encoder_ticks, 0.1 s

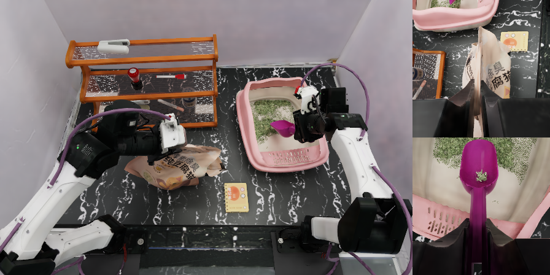R joints -3 74 61 -44 -16 -19, 306 -288 159, 55 23 -81, 38 -92 0, 20. L joints -36 60 73 -49 31 38, 182 87 294, 26 -83 -50, -96 -14 -26, 6. Camera -166 10 934, 51 1 -86, 0 -100 -1
2017,2888,2744,1544,1872,1827,20,1639,2725,2876,1486,2405,2476,6

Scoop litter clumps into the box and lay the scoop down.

2060,2986,2883,1396,1941,1845,0,1640,2719,2875,1491,2413,2470,0
